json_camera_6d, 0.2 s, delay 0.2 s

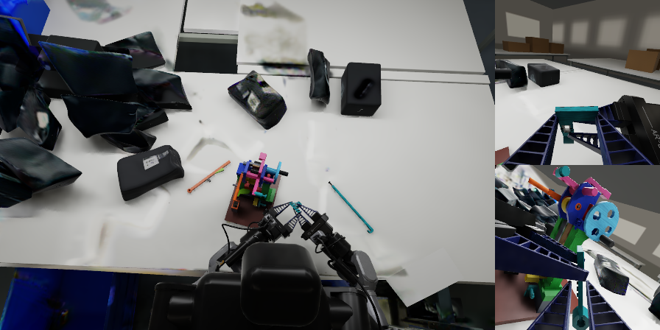R 185 160 1154, -71 -69 14, 66 -72 -21, 20. L 174 158 1127, 76 -63 15, 63 67 -39, 47. Camera 1298, 2 -38 -93
{"right": {"position": [0.185, 0.160, 1.154], "rotation": [-0.243, 0.060, -0.968, 0.657, -0.724, -0.210], "gripper": 0.020}, "left": {"position": [0.174, 0.158, 1.127], "rotation": [-0.148, -0.391, -0.909, 0.628, 0.672, -0.392], "gripper": 0.047}}

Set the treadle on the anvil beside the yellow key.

{"right": {"position": [0.227, 0.199, 1.158], "rotation": [-0.289, 0.061, -0.955, 0.641, -0.729, -0.240], "gripper": 0.021}, "left": {"position": [0.175, 0.160, 1.128], "rotation": [-0.116, -0.411, -0.904, 0.594, 0.701, -0.395], "gripper": 0.002}}
